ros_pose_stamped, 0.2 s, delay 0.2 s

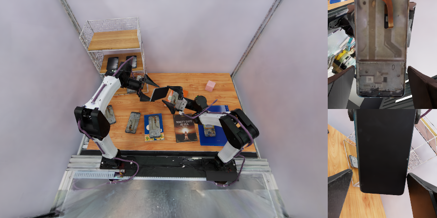R 343 10 259, 22 95 21, 56 -30 77, 83. L 316 75 308, -3 -92 -39, 52 -35 78, 76. Camera -114 11 864, 51 2 -86, 2 -100 -1
right_pose: {position: {x: 0.3431, y: 0.0103, z: 0.2592}, orientation: {x: -0.269, y: -0.568, z: -0.760, w: 0.166}}
right_gripper: {position: 0.0835}
left_pose: {position: {x: 0.3156, y: 0.0749, z: 0.3078}, orientation: {x: 0.804, y: 0.218, z: -0.164, w: 0.528}}
left_gripper: {position: 0.0758}

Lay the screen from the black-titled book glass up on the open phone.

right_pose: {position: {x: 0.3447, y: 0.0105, z: 0.2592}, orientation: {x: -0.250, y: -0.567, z: -0.773, w: 0.137}}
right_gripper: {position: 0.0840}
left_pose: {position: {x: 0.3149, y: 0.0739, z: 0.3078}, orientation: {x: 0.804, y: 0.217, z: -0.165, w: 0.528}}
left_gripper: {position: 0.0615}
